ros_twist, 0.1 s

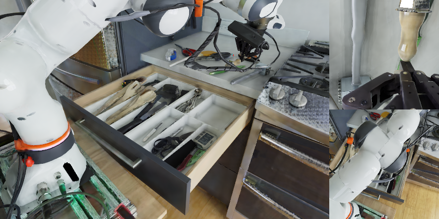R 794 -119 65, 19 27 -94, 9 95 29, 3. Camera -63 -514 412, 56 59 -57, 72 -70 -2

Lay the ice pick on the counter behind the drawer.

twist: {linear: {x: 0.002, y: -0.002, z: -0.027}, angular: {x: -0.02, y: 0.03, z: -0.02}}
gripper: {position: 0.000}
